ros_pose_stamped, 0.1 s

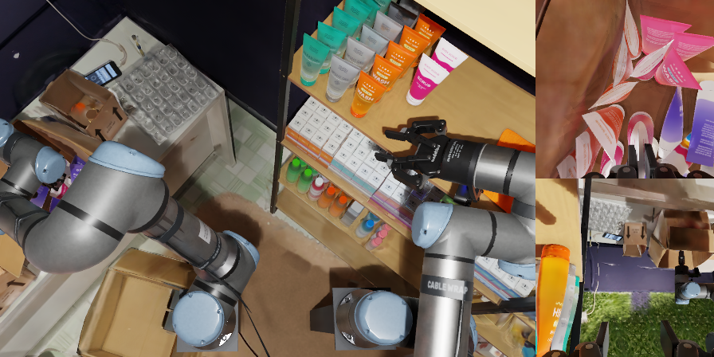R 305 -170 677, 41 78 -47, -89 46 -1, 48. L 371 664 212, -11 -1 -99, 16 99 -3, 10. Camera -12 64 1463, 31 -1 -95, -1 -100 1
right_pose: {position: {x: 0.3051, y: -0.1700, z: 0.6771}, orientation: {x: -0.448, y: 0.732, z: 0.264, w: 0.440}}
right_gripper: {position: 0.0480}
left_pose: {position: {x: 0.3708, y: 0.6643, z: 0.2124}, orientation: {x: -0.079, y: -0.995, z: 0.009, w: 0.052}}
left_gripper: {position: 0.0103}

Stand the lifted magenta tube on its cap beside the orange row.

right_pose: {position: {x: 0.3018, y: -0.0755, z: 0.6772}, orientation: {x: -0.534, y: 0.657, z: 0.336, w: 0.413}}
right_gripper: {position: 0.0484}
left_pose: {position: {x: 0.3680, y: 0.6663, z: 0.2991}, orientation: {x: -0.095, y: -0.994, z: 0.008, w: 0.052}}
left_gripper: {position: 0.0002}
